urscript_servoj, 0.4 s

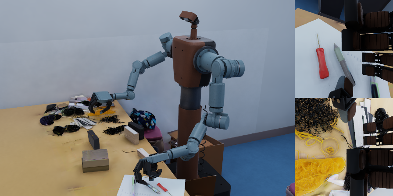R joints 153 -77 -49 49 -39 -69 -32, 598 -238 66, 20 -8 -98, -94 27 -21, 34, tips -72 -74 107, -77 -118 114, -55 -130 112, -14 -81 60, 5 -92 53. L joints -93 -82 -127 60 -127 -39 -19, 525 598 34, 1 42 -91, 88 42 21, 36, tips -73 78 105, -75 123 111, -53 135 111, -12 83 61, 8 91 52. Camera 937 1743 893, -32 -88 -34, -94 34 0
servoj([2.6746, -1.3427, -0.8614, 0.8575, -0.6790, -1.2008, -0.5583]) # right
rq_move(195) # right
set_thumb([-0.072, -0.074, 0.107]) # right
set_index([-0.077, -0.118, 0.114]) # right
set_middle([-0.055, -0.130, 0.112]) # right
set_ring([-0.014, -0.081, 0.060]) # right
set_little([0.005, -0.092, 0.053]) # right
servoj([-1.6216, -1.4388, -2.2169, 1.0399, -2.2236, -0.6724, -0.3376]) # left
rq_move(193) # left
set_thumb([-0.073, 0.078, 0.105]) # left
set_index([-0.075, 0.123, 0.111]) # left
set_middle([-0.053, 0.135, 0.111]) # left
set_ring([-0.012, 0.083, 0.061]) # left
set_little([0.008, 0.091, 0.052]) # left

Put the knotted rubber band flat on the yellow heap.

rq_move(192) # right
set_thumb([-0.072, -0.075, 0.106]) # right
set_index([-0.077, -0.117, 0.114]) # right
set_ring([-0.014, -0.081, 0.059]) # right
servoj([-1.4740, -1.3675, -2.1500, 1.4095, -2.0440, -0.4819, -0.7365]) # left
rq_move(172) # left
set_thumb([-0.073, 0.076, 0.106]) # left
set_index([-0.078, 0.129, 0.113]) # left
set_middle([-0.055, 0.141, 0.112]) # left
set_ring([-0.012, 0.082, 0.061]) # left
